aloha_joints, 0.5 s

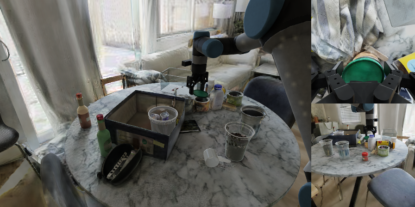R joints -207 -46 69 -112 -90 -27, 732 -225 101, 0 1 -100, 0 -100 -1, 76. Camera 107 520 520, 71 -53 -46, -61 -79 -3
[-3.617, -0.807, 1.200, -1.958, -1.567, -0.472, 0.90]

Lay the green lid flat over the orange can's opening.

[-3.621, -0.788, 1.227, -2.003, -1.567, -0.474, 0.42]
